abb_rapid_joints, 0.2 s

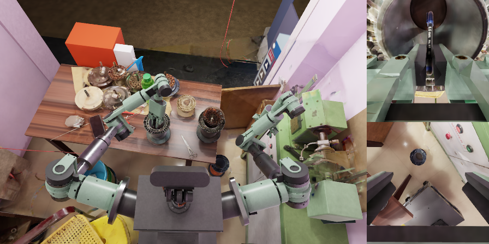R joints 146 -96 -42 -113 -58 143 -20, 405 -460 202, 1 -1 -100, -70 -71 1, 75. L joints 19 97 -49 -63 -60 124 -38, 438 147 166, -24 14 -96, -53 -85 1, 7. Camera -153 3 1345, 46 -1 -89, 1 -100 2
T_ROB_R: MoveAbsJ [145.5,-95.9,-42.5,-113.2,-57.6,142.9,-19.6], vmax, fine, tool0;
T_ROB_R: g_MoveTo 75.4;
T_ROB_L: MoveAbsJ [18.8,97.4,-49.1,-63.0,-60.1,124.3,-37.9], vmax, fine, tool0;
T_ROB_L: g_MoveTo 7.3;

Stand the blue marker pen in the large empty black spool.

T_ROB_L: MoveAbsJ [19.4,97.7,-48.4,-61.6,-59.5,122.9,-36.9], vmax, fine, tool0;
T_ROB_L: g_MoveTo 0.0;
